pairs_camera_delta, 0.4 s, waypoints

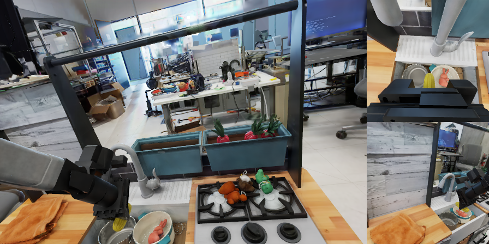R -179 281 521, 20 55 81, 98 -15 -14, 26. Camera 573, -20 -90 -38

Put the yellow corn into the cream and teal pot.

position x=+35 y=-16 z=+1 rotation rx=+3.2 ry=+9.1 rz=+3.5 grip=-26
